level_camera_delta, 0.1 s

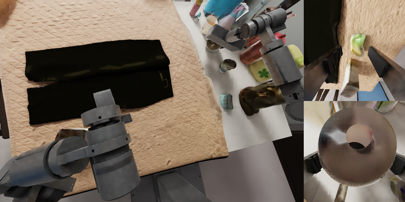R 480 610 484, 22 87 45, 91 -1 -42, 86. L -33 520 20, 1 100 0, 34 -1 -94, 51. Camera 646, 19 96 21, 98 -19 0

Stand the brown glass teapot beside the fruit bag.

R488466490500500500492 L500500500500500500499
